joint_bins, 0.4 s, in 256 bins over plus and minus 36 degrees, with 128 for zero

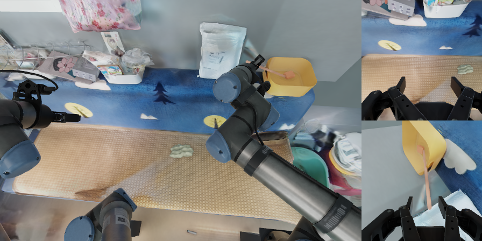R joints -40 -94 -94 -66 29 181, 635 -218 974, 75 -46 -47, -20 52 -83, 52. L joints -44 -54 -110 -85 71 41, 373 470 952, 47 1 -88, 1 -100 -1, 88. Camera 79 -2 1510, 48 8 -87, 9 -99 -5

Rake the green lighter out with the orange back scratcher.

185 141 93 124 154 158 151 128 128 128 128 128 128 255
